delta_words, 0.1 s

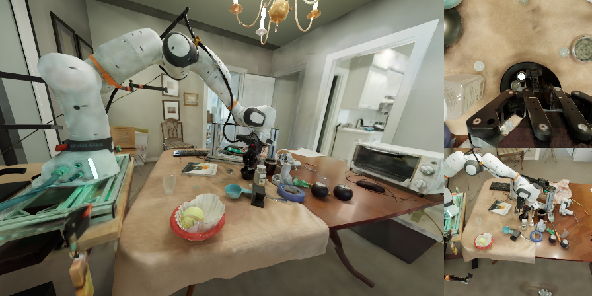R 151 288 697, -25 96 -11, -36 1 93, 23. Camera 323, 2 24 97, 100 -6 0

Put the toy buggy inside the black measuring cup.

R right 11 down 10 away 3 tipaway 1 tipright 1 close 23
